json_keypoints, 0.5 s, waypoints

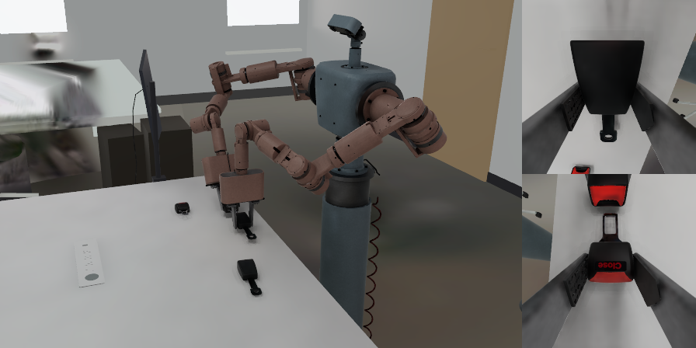R 401 -141 37, 0 51 -86, 100 0 0, 51. L 399 0 26, 0 1 -100, -100 0 0, 49. Camera 943 1679 850, -32 -88 -34, -94 34 0
{"right": {"points": [401.8, -202.4, 140.2, 365.9, -141.1, 37.2, 436.7, -141.0, 36.9]}, "left": {"points": [399.3, -1.5, 146.5, 364.4, 0.4, 26.6, 433.2, 0.0, 26.3]}}

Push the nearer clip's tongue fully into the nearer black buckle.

{"right": {"points": [400.8, -193.1, 138.5, 385.2, -132.1, 35.2, 415.3, -132.2, 35.0]}, "left": {"points": [398.9, -1.9, 146.5, 386.3, 0.2, 26.5, 411.3, 0.2, 26.5]}}
